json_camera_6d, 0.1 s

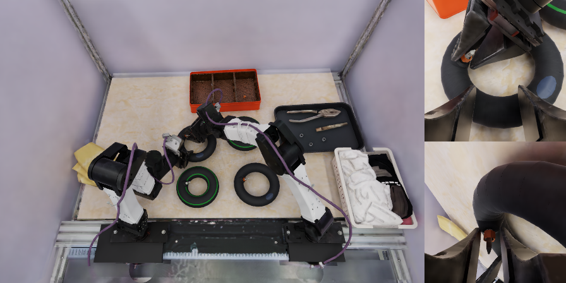R -105 -30 1089, -57 1 82, 57 72 39, 23. L -108 28 1047, 56 -61 56, 83 49 -29, 50. Camera 979, -4 -48 -88
{"right": {"position": [-0.105, -0.030, 1.089], "rotation": [0.592, -0.692, 0.413, 0.574, 0.722, 0.387], "gripper": 0.023}, "left": {"position": [-0.108, 0.028, 1.047], "rotation": [0.097, -0.621, -0.778, 0.826, 0.487, -0.285], "gripper": 0.050}}

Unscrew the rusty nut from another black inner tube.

{"right": {"position": [-0.106, -0.033, 1.084], "rotation": [0.276, -0.942, 0.191, 0.786, 0.335, 0.519], "gripper": 0.000}, "left": {"position": [-0.113, 0.054, 1.063], "rotation": [0.119, -0.686, -0.718, 0.829, 0.467, -0.309], "gripper": 0.050}}
